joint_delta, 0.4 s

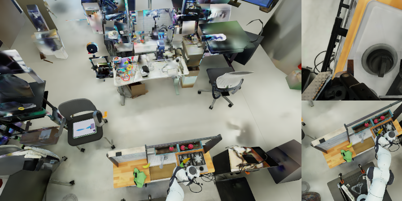R joints -40 81 -8 -53 9 141 21, 543 -553 40, 5 -11 -99, 93 37 1, 57. Camera 420 -136 1851, 50 -5 -86, -9 -100 0

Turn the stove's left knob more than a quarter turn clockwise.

R488528517543509490483500
